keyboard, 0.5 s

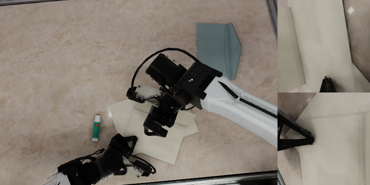R 32 653 86, -39 87 -29, 36 44 82, 95. L -31 738 29, 58 64 50, -36 75 -55, 0. Camera 752, -2 97 25, 100 2 0

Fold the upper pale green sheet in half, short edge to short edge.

R> a10 f3 s43 k10 j4 x1 L> d6 r9 w3 i1 l2
